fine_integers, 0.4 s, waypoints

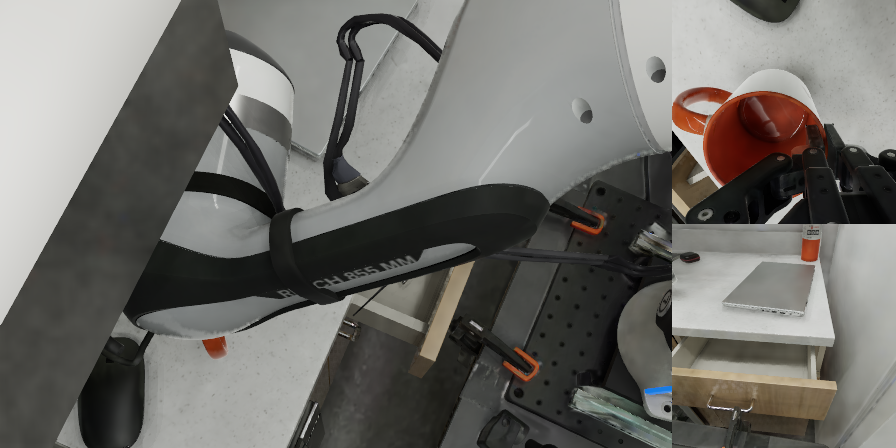R 532 185 314, 0 0 -100, 90 -44 0, 5. Camera 294 311 1058, 13 -27 -95, -90 -43 0
53183,18458,31360,-26637,-16623,70,456

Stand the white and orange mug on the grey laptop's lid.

55437,4185,31437,-22006,-22508,97,39
